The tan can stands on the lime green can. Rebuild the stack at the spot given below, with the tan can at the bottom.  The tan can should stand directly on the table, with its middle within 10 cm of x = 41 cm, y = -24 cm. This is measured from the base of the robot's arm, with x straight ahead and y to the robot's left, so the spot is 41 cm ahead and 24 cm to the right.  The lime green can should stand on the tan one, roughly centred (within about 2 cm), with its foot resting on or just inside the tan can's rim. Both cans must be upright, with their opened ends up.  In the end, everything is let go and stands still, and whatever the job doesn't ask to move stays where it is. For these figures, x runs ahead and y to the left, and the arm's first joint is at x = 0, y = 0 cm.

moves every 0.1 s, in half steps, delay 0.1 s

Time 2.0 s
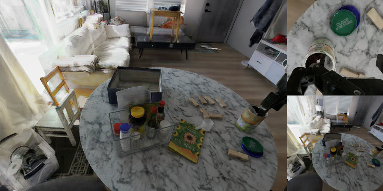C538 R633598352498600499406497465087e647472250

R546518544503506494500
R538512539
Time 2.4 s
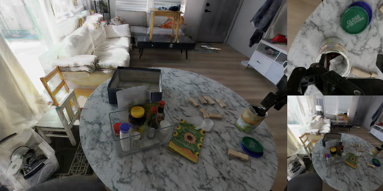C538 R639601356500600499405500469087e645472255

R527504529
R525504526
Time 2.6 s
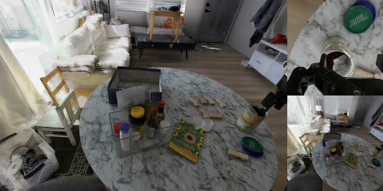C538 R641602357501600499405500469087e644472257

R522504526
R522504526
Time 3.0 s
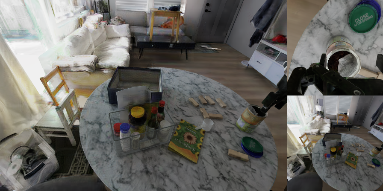C538 R644603359501600499405501469087e644473259

R507500518
R505498515
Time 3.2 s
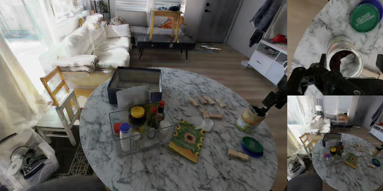C538 R644603360501600499405501469087e644473260

R506498514
R504498513
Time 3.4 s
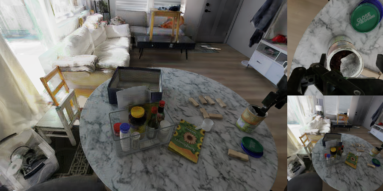C538 R644603360501600499405501469087e644473260

R506498511
R503500508
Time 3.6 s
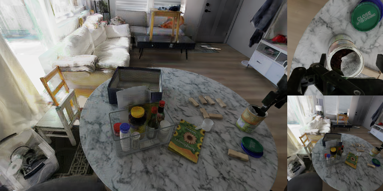C538 R645603361501600500405501469087e643473260

R501500504
hold
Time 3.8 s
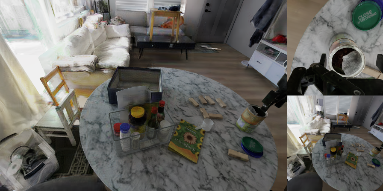C538 R645603361501600500405501469087e643473261

hold
hold
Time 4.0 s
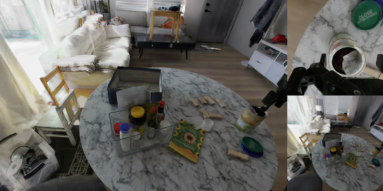C538 R645603362501600500405501469087e643473261

hold
R499522501
R497546506
R499568504
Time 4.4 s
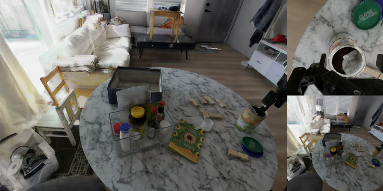C538 R645604362500600501405500469087e643474263

R499580501
R497566497
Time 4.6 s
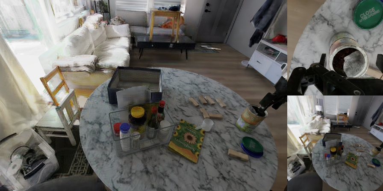C538 R645608363500600501405500469087e642474265

R494556503
R492544509
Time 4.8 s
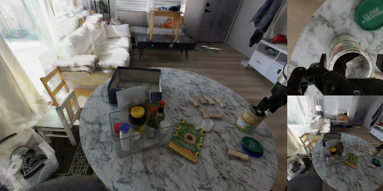C538 R646613363500600500405500469087e640476269

R492528509
R490516516
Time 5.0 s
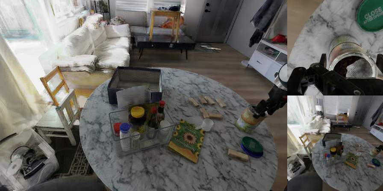C538 R645617363500600500405500469087e638477272

R490508521
R488502524
